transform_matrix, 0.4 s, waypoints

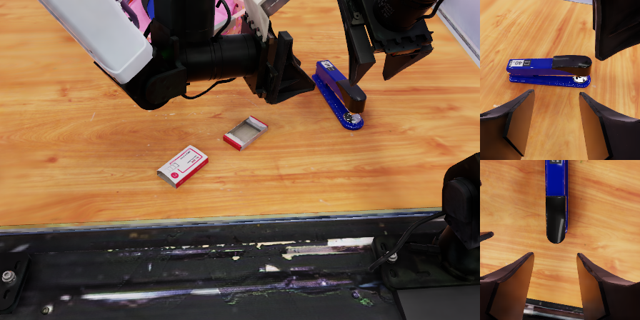R 249 -243 107, 48 11 -87, 21 -98 0, 49. L 275 -148 91, 28 -95 -12, -96 -28 2, 49. Camera -218 -27 437, 68 -4 -74, -6 -100 0
right matrix: 0.853 0.213 0.477 0.249 0.184 -0.977 0.107 -0.243 0.489 -0.004 -0.872 0.107; gripper: 0.049
left matrix: 0.052 -0.959 0.277 0.275 -0.105 -0.281 -0.954 -0.148 0.993 0.020 -0.116 0.091; gripper: 0.049

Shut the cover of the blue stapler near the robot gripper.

right matrix: 0.856 0.212 0.472 0.238 0.187 -0.977 0.101 -0.245 0.482 0.002 -0.876 0.128; gripper: 0.050
left matrix: 0.052 -0.959 0.277 0.276 -0.102 -0.281 -0.954 -0.149 0.993 0.021 -0.112 0.092; gripper: 0.050
